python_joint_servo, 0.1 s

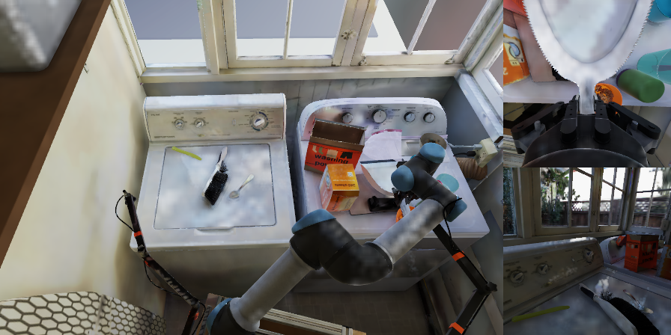R joints -234 -38 43 -92 -94 -57, 571 -589 115, -8 -1 -100, 5 -100 0, 24. Camera -60 4 1242, 58 1 -81, 0 -100 -1
arm.servo_j([-4.086, -0.669, 0.746, -1.604, -1.641, -0.988])
arm.gripper.move(0.024)

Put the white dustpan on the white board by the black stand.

arm.servo_j([-4.064, -0.608, 0.709, -1.625, -1.639, -0.968])
arm.gripper.move(0.000)
